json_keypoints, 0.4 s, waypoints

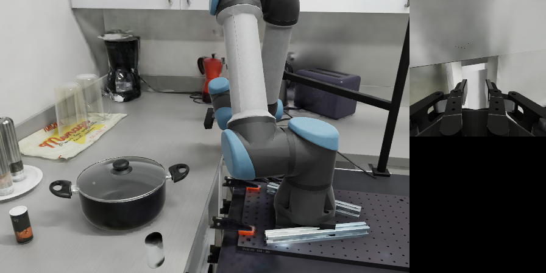R 235 -486 21, -17 -37 -91, 0 -93 38, 27. Camera 98 818 622, 18 -90 -40, -98 -19 0
{"arm": {"points": [255.0, -441.4, 130.9, 235.3, -464.0, 12.3, 235.1, -507.6, 30.0]}}

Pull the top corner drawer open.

{"arm": {"points": [256.3, -438.8, 129.8, 236.9, -461.2, 11.1, 237.1, -505.0, 28.8]}}
